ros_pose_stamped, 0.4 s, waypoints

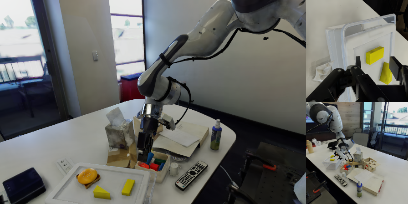R 524 157 181, -27 64 -72, -27 67 69, 50. Camera 149 530 629, 60 -71 -37, -77 -63 -3
pose: {position: {x: 0.5244, y: 0.1567, z: 0.1812}, orientation: {x: 0.180, y: -0.910, z: -0.366, w: 0.076}}
gripper: {position: 0.0499}

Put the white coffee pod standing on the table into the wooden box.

pose: {position: {x: 0.5052, y: 0.0849, z: 0.1449}, orientation: {x: 0.166, y: -0.963, z: -0.209, w: 0.046}}
gripper: {position: 0.0496}
